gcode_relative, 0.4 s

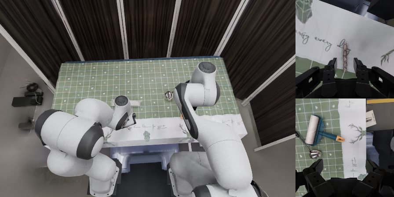R 336 -253 318, 3 -2 -100, -100 0 -3, 85. L 296 124 62, 0 1 -100, -39 92 1, 35. Camera -115 -8 1215, 46 -1 -89, 2 -100 1

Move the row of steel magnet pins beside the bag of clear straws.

T2 G91 G1 X3.8 Y3.9 Z-19.6 A0.0 B-0.1 C0.0 S35.0
